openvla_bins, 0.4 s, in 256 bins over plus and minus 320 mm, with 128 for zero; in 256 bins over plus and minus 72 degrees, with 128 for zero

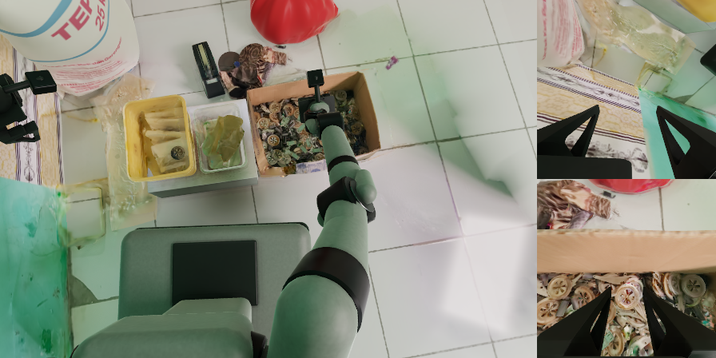R 129 -237 1002, -12 -44 89, 98 -17 4, 47. L -533 -126 708, -11 24 96, 53 83 -15, 89. Camera 985, 2 -18 -98

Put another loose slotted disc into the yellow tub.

128 128 128 128 128 128 82 128 128 128 128 128 128 255
